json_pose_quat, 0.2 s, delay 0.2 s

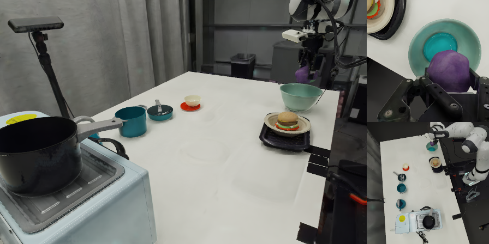R 367 -559 152, 0 -2 -100, 56 -83 1, 65. Camera 275 499 441, 49 -74 -46, -84 -54 -4
{"arm": {"position": [0.367, -0.559, 0.152], "rotation": [0.008, 0.955, 0.295, -0.003], "gripper": 0.065}}

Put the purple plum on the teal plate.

{"arm": {"position": [0.375, -0.560, 0.146], "rotation": [-0.001, 0.955, 0.296, -0.001], "gripper": 0.025}}
